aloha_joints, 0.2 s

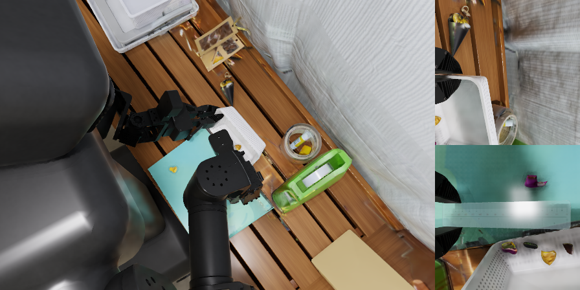R joints -15 -23 68 -94 54 66 68, 268 -130 36, 2 -10 -100, 100 -5 2, 30. L joints 11 24 -52 -79 24 -21 33, 313 78 81, 88 -17 -44, -16 -98 7, 3. Camera 149 -207 1104, 12 20 -97, 87 -49 0
[0.198, 0.421, -0.900, -1.386, 0.417, -0.362, 0.581, 0.03, -0.255, -0.408, 1.190, -1.634, 0.936, 1.152, 1.187, 0.32]

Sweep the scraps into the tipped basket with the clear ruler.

[0.190, 0.439, -0.891, -1.437, 0.445, -0.309, 0.587, 0.00, -0.254, -0.449, 1.253, -1.715, 0.983, 1.170, 1.263, 0.00]
